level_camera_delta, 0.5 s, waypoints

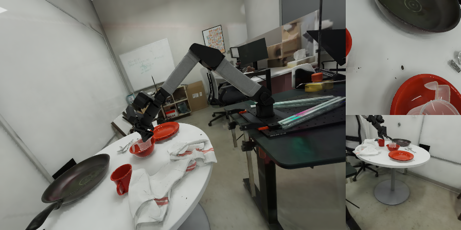R -242 256 568, -78 62 -1, -30 -37 88, 44. Camera 391, -10 30 95, 95 30 0

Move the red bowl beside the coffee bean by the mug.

R464576500499500501501
